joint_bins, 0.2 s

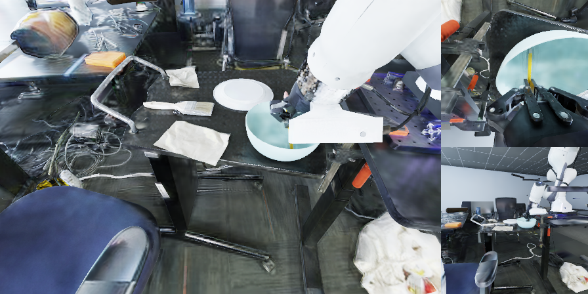R joints -103 -39 138 -157 -3 172 123, 325 50 49, 7 -48 -87, 99 14 0, 10. Camera 429 465 360, 10 -71 -70, -99 -14 0

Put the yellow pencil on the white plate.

128 128 128 128 128 128 128 1
